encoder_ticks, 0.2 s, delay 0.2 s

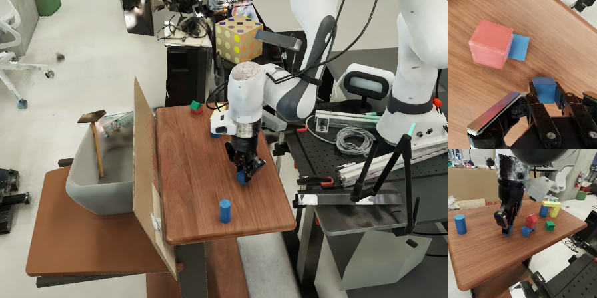R joints -2 27 16 -127 -18 152 -7, 522 145 30, -1 -1 -100, -58 81 0, 29. Camera 679 1067 913, -8 -76 -64, -99 11 0
2026,2355,2229,602,1846,3779,1964,29

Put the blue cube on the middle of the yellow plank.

1926,2159,2289,579,1977,3626,1750,0
